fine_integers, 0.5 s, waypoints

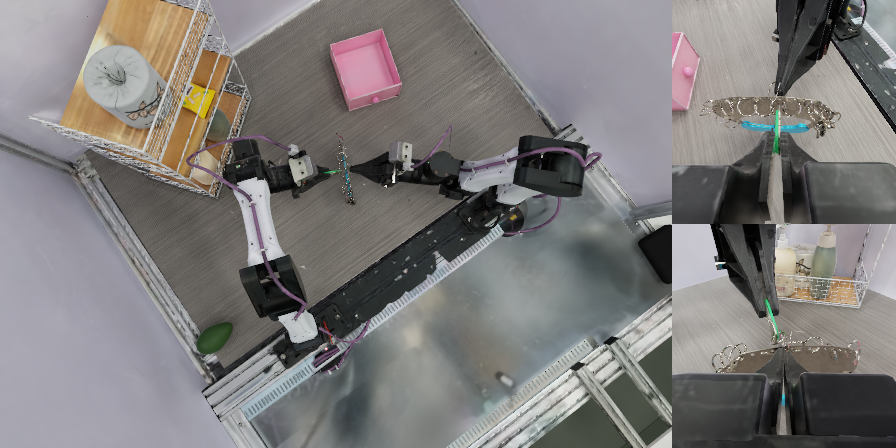R 269 -28 159, 65 75 10, 76 -66 -1, 2. L 299 40 174, -34 -91 -25, -94 35 2, 3. Camera 90 154 1181, 9 -6 -99, -58 -81 0
26876,-2824,15938,-16162,-7302,-17793,225,29887,3998,17433,11017,-15604,8296,349

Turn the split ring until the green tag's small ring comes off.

26957,-2807,16037,-16138,-7266,-17847,2576,29992,4039,18983,10966,-15628,8320,0
